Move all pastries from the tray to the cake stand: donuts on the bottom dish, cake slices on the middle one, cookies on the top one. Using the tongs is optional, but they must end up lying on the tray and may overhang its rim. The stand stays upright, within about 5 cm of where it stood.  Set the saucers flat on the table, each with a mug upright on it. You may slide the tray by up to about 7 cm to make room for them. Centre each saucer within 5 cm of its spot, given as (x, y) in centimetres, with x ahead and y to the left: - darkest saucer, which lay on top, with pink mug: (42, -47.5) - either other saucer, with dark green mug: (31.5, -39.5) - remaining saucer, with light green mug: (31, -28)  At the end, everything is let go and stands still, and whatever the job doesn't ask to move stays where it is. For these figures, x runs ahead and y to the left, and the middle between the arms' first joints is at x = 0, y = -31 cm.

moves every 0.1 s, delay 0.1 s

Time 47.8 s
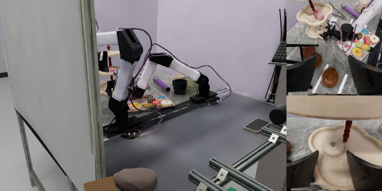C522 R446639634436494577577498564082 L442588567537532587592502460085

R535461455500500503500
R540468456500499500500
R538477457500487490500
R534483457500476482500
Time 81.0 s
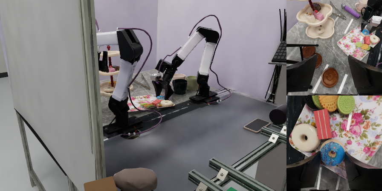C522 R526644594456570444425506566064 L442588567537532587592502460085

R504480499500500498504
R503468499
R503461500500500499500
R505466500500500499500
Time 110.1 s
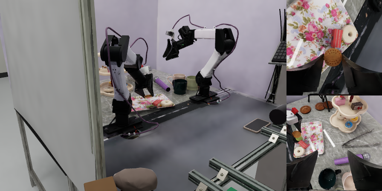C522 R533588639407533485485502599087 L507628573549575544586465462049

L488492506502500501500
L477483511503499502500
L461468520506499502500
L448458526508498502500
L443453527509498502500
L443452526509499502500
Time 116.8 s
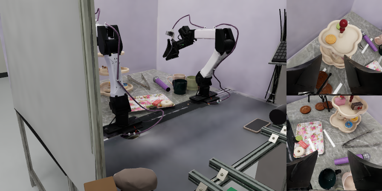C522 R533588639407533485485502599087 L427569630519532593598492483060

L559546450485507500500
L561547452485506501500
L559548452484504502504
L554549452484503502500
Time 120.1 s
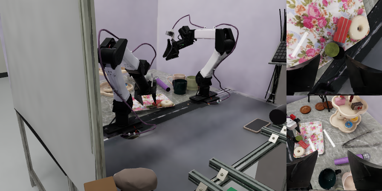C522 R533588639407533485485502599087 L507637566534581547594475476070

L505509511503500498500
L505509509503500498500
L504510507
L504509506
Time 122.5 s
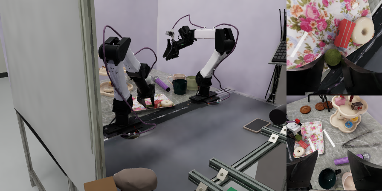C522 R533588639407533485485502599087 L508640567533582547594475476044

L504462507504500498500
L503475504
L501484503
L502487505
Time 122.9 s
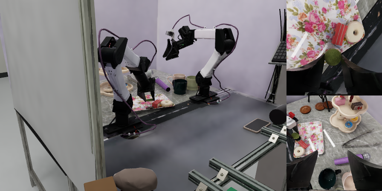C522 R533588639407533485485502599087 L508632568534581548594475476044

L503486508503500498500
L504485509504500498500
L505484510505500498500
L505486509505500498500
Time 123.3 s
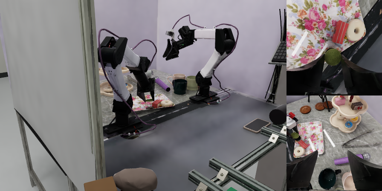C522 R533588639407533485485502599087 L508632567533582547594475476044

L503491506503500498500
L501496503
L501498502
hold
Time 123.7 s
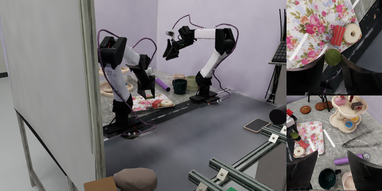C522 R533588639407533485485502599087 L509629569535580549594475475044

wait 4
L492490512502496501500
L483479523504492503500
L470462540508486506500
L458454550509481509500
L450453553508478512500
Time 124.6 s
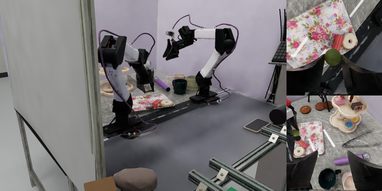C522 R533588639407533485485502599087 L507622575533576555594474479044

L446456552506477514500
L445458551505476515500
L444458550505476515500
L443457550506475514500
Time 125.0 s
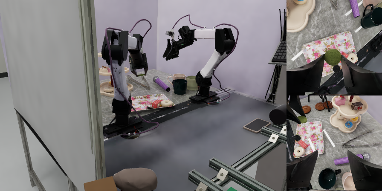C522 R533588639407533485485502599087 L496603594515570570598481497044

L442455550506474514500
L442455550506474513500
L443454550506473513500
L445456549505473512500
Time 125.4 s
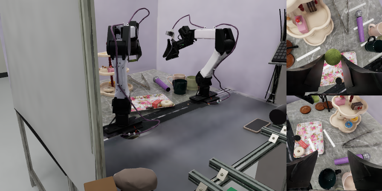C522 R533588639407533485485502599087 L483586612493562578598489517044

L446457547505474511500
L449471544503477509500
L451486540501481508500
L456505535498486506500
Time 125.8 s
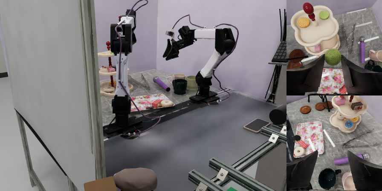C522 R533588639407533485485502599087 L470568632470551581592494538044

L462517533496490504500
L466521532495494504500
L468520533496496503500
L472520530496497503500
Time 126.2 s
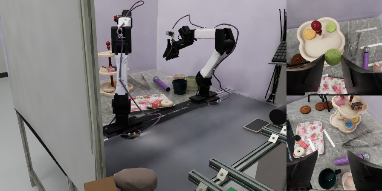C522 R533588639407533485485502599087 L461569644463550578589495546044

L475521526496499503500
L482524517496499503500
L486524510496500503500
L489523506497500503500
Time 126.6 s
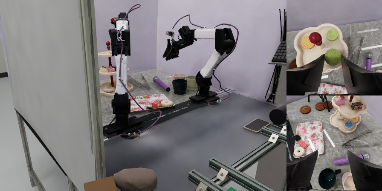C522 R533588639407533485485502599087 L455574652461551577588495547044

L490523506498500503500
L489525505497499503500
L489522504498499503500
L489514503499499503500
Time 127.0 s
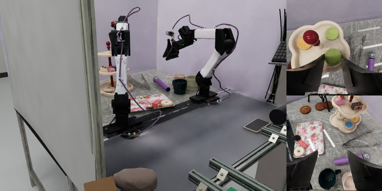C522 R533588639407533485485502599087 L455579653462552577588496546044

L489512502499499503500
L490508500499499503500
L490507500499499503500
L491508499498499503514
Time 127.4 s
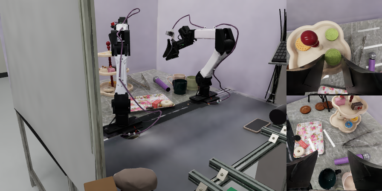C522 R533588639407533485485502599087 L455580654462551577589496546044

L491508499498499503512
L492507499498499502509
L494504499
L496502499
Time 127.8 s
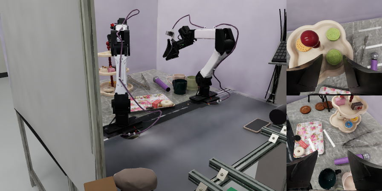C522 R533588639407533485485502599087 L453582654461552576589498546056

L498501499
hold
hold
hold
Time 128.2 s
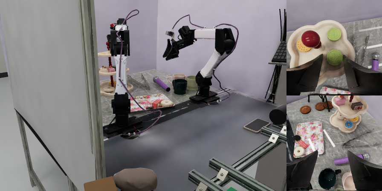C522 R533588639407533485485502599087 L453582654461552576589499546055

hold
L501492497
L502484495
L505475490
L508467486
L516472474
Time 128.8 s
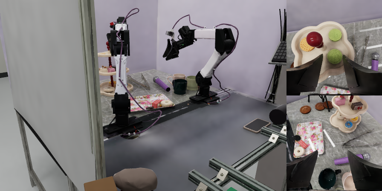C522 R533588639407533485485502599087 L452578653460551576588499547055

L524479462
L529480450
L535473446
L537479444501502497500
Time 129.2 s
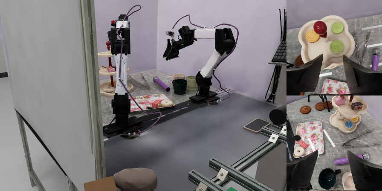C522 R533588639407533485485502599087 L456575643459553574588502547055

L537493442498503496500
L539521439492506494500
L542539439488510493500
L544551438485512491505
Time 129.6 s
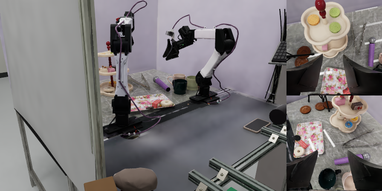C522 R533588639407533485485502599087 L465572628463554575590501544055

L547552439484514490505
L549550440485515489507
L551550438484516488500
L550551436484516488500
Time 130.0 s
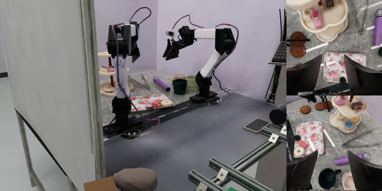C522 R533588639407533485485502599087 L476590607475569568595503531062

L550551436483515488500
L549552435482515488500
L549552434481514488500
L548553433481514488507
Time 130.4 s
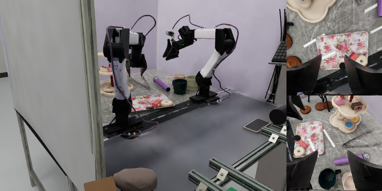C522 R533588639407533485485502599087 L489605589491580559599499516063

L547552433481513488507
L542545439483512489506
L538538448485510489500
L531526462489506490500
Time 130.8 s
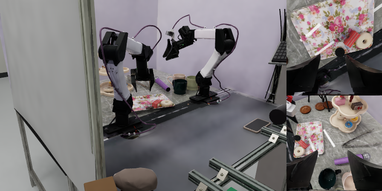C522 R533588639407533485485502599087 L500621570504589545600495502070

L525519472491504492500
L518509482494502493500
L513504489496501495500
L509502491497500496500
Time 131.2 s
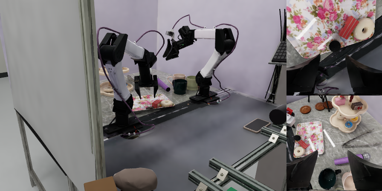C522 R533588639407533485485502599087 L505626563510592539599490498070

L508501492497500497500
L507501491496500497500
L506501491496500497500
L505501492497500498500
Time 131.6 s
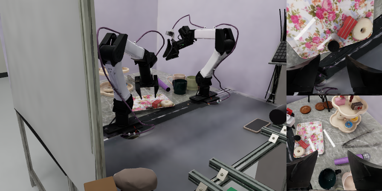C522 R533588639407533485485502599087 L506626563512591539599488498070

L502501493497500499500
L500501495
L498502496
L498502497
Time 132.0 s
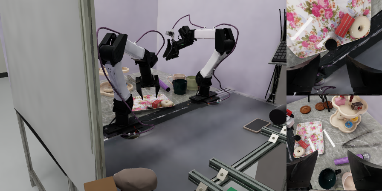C522 R533588639407533485485502599087 L507626562514592537599486498070

L498501499
hold
hold
hold
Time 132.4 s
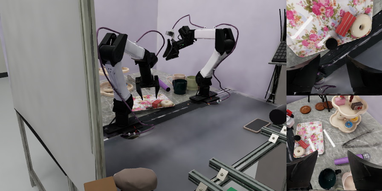C522 R533588639407533485485502599087 L507627561513592536599486498070

hold
L501511505501501500500
L503523510503501499500
L503530510502501499500
L503531511502501500500
L504522514503501499500
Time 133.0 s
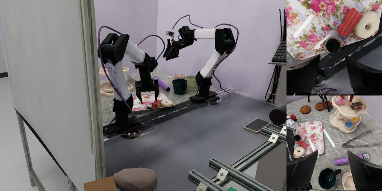C522 R533588639407533485485502599087 L506633560512593534599488499070

L505516516504501498500
L505513515504501498500
L504512514504501498500
L503511512504501499500
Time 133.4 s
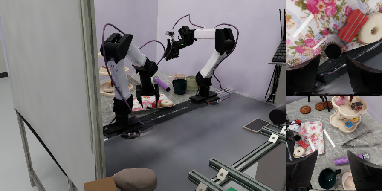C522 R533588639407533485485502599087 L507639562512593534599488499070

L502510512503501499500
L501507511503501499500
L501504509
L500502508
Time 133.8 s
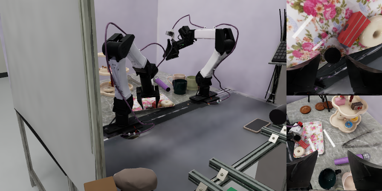C522 R533588639407533485485502599087 L508642563513593535599487499070

L500501506
L500501506502501500494
L499502505502501500494
L499502505501501500488
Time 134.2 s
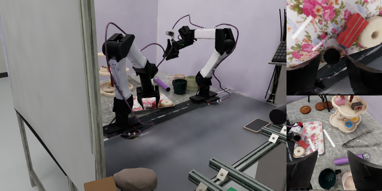C522 R533588639407533485485502599087 L508642564514592536599486498069

L499502503501500501488
L500501502500500501488
L501499501500500500488
L501499501501500500488
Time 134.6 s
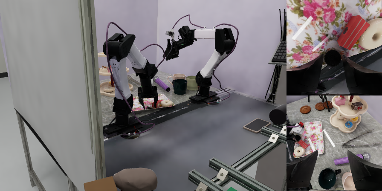C522 R533588639407533485485502599087 L508643565514592536599486498053

L501498501501500500488
L501498501501500500488
L500498500500500500494
L500499500500500500494
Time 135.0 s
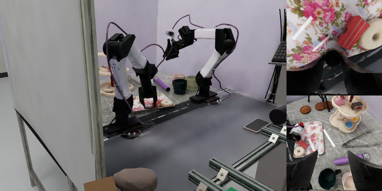C522 R533588639407533485485502599087 L508643565514592536599486498045

L499489498499500501494
L498480496498500501504
L499467497499500501500
L500457501
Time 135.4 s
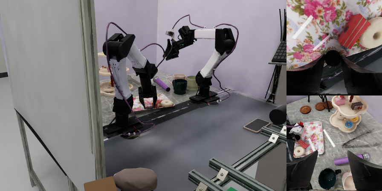C522 R533588639407533485485502599087 L507642564513593535599487498045

L501459502502500499500
L500468500
L498482496
L498490495
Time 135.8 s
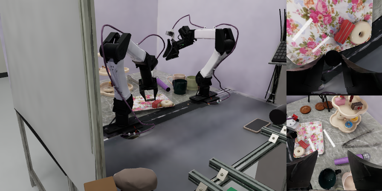C522 R533588639407533485485502599087 L508631566515591538599485497045

L498493498
L500493500
L500492501
L501492501
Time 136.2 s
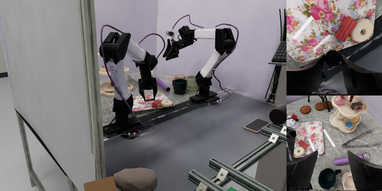C522 R533588639407533485485502599087 L508631564513592536599487498045

L501493502
L501494502
L500497501
hold
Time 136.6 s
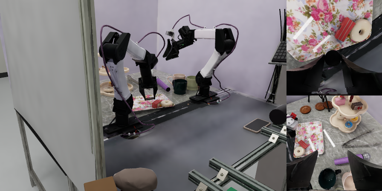C522 R533588639407533485485502599087 L508629565514592536599486498045

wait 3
L489490509503500501500
L478479518505500502500
L462462532509499503500
L451450541512498504500
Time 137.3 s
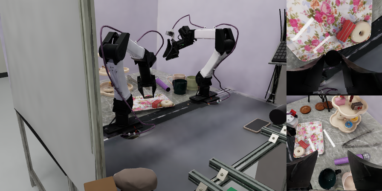C522 R533588639407533485485502599087 L505625568512591539599487499045

L445446543512498505500
L445447541511499505500
L446449540510500505500
L448452540509500504500
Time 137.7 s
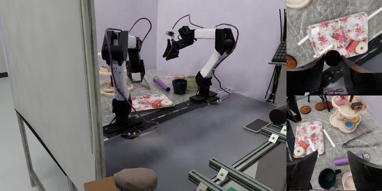C522 R533588639407533485485502599087 L487607583505584554599490506045

L449455541508500503500
L450456542507500503500
L451454544508500503500
L451453545509501503500
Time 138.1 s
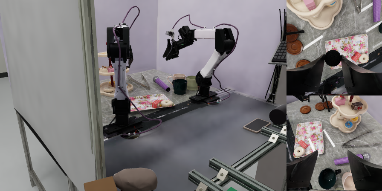C522 R533588639407533485485502599087 L470589596497577564599493512045

L451453545510501502500
L451454545510501502500
L457464546508501501500
L464473548507502501500
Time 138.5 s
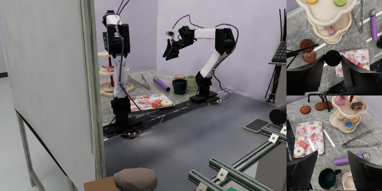C522 R533588639407533485485502599087 L455574608492569572599495516045

L477494547503503500500
L486509546500503499500
L492519545499503498500
L494520546499503498500
